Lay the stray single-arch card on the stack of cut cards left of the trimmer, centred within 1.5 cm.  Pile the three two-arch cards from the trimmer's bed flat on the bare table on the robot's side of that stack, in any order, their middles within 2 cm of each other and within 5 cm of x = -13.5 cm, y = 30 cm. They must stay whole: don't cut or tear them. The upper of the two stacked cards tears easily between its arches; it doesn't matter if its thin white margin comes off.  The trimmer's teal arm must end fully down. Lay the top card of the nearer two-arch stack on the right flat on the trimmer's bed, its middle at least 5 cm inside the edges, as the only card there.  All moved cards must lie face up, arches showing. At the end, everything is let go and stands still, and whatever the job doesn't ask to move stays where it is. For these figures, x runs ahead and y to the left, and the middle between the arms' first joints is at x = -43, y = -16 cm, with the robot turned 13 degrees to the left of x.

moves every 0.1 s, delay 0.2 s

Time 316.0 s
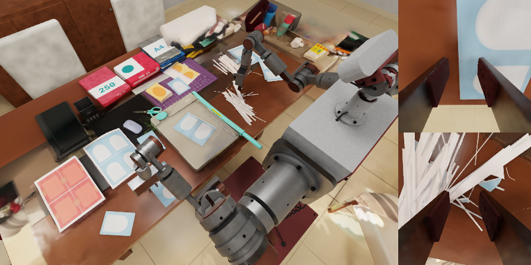C557 R573749505502600499559500581033e632702461 L448750334499600501574500568032e507723307

R575503574501543500500e532484527
R566501556500535501500e527486521
R550500539500525501500e521489515
R529500522500515500500e513493509
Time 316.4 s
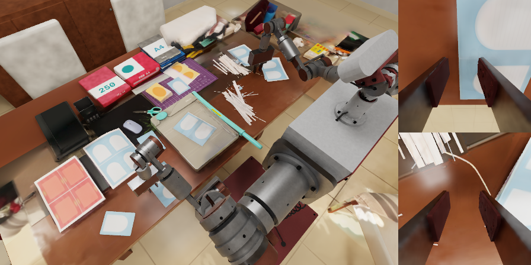C557 R603750538501600499596499528033e644697473 L448750334499600501574500568032e507723307

R511499508500505500500e505498503
R502499502
hold
hold
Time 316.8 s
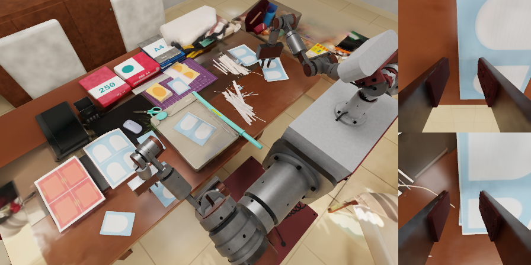C557 R612750544501600499599499515033e648694476 L448750334499600501574500568032e507723307

hold
L500499510501503500500e497498503
L501497537503512500500e493495510
L506494571506523500500e489490520
L516489598509531501500e486485527
